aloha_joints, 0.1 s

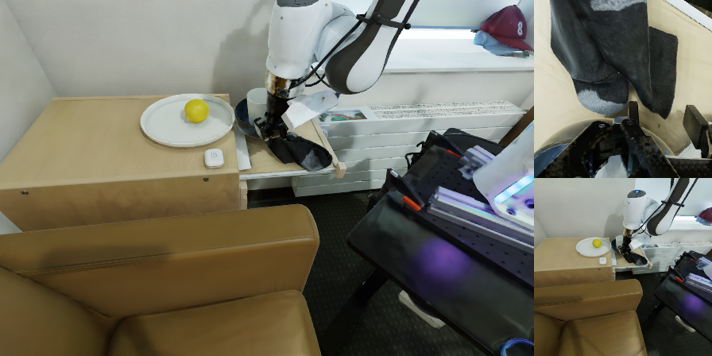R joints 21 32 -1 -131 -43 166 68, 483 200 55, 15 -11 -98, 14 99 -8, 44. Camera 110 626 487, 47 -51 -72, -69 -72 6
[0.375, 0.563, -0.024, -2.287, -0.749, 2.906, 1.182, 0.52]

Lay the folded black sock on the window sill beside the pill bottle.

[0.397, 0.621, -0.054, -2.251, -0.769, 2.937, 1.209, 0.52]
